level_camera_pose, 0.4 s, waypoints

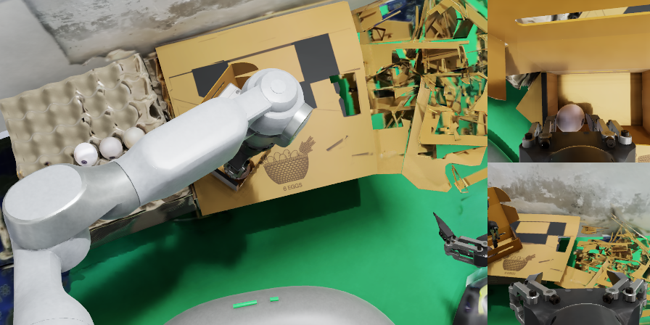R 347 1001 189, -30 60 74, 93 1 37, 97. L -9 1185 294, -17 98 -9, 58 18 80, 44. Camera 1382, 0 97 25, 100 0 0
R587750297470560574593501537097 L498796324483598491558518580044

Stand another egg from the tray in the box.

L498785323483598491558517580044
